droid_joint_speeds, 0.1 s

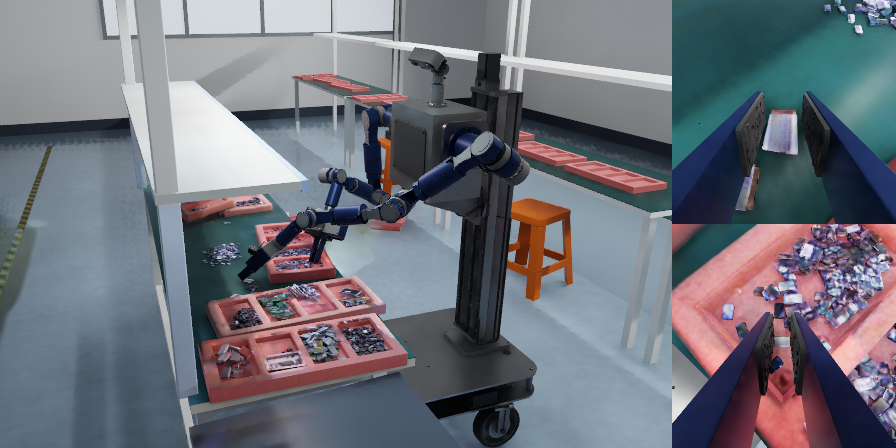R joints -98 83 74 -128 16 86 -18, 362 -136 36, 44 36 -82, 64 -77 0, 12. L joints -127 -127 125 -25 14 31 -15, 604 -120 26, 53 -47 -71, -67 -75 0, 28. Camera 940 1678 857, -32 -88 -34, -94 34 0

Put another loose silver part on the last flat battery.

[0.05, 0.05, -0.01, -0.07, -0.03, 0.14, 0.02, 1.00, 0.01, 0.00, 0.00, -0.04, 0.00, 0.03, 0.01, 0.60]
